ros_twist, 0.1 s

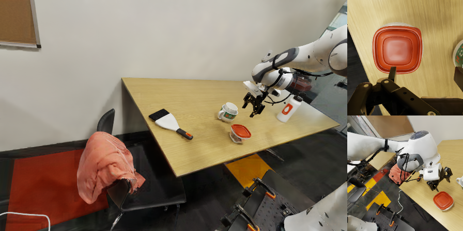R 462 -436 191, 2 1 -100, 85 -53 1, 82. Camera 287 632 671, 43 -70 -57, -69 -66 28

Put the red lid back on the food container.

twist: {linear: {x: 0.003, y: 0.001, z: -0.003}, angular: {x: 0.00, y: 0.00, z: 0.00}}
gripper: {position: 0.087}
